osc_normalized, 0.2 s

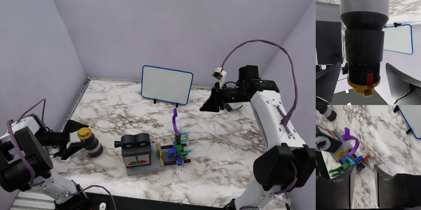R 385 -171 269, 25 83 -51, 84 -44 -30, 35. L 244 334 151, 34 -70 -63, 89 45 -2, 86. Camera -77 5 810, 63 4 -78, 9 -100 3

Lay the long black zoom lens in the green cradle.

[0.000, 0.000, 0.000, 0.000, 0.000, 0.000, 0.17, 0.001, -0.001, -0.055, 0.000, 0.000, 0.000, -0.99]
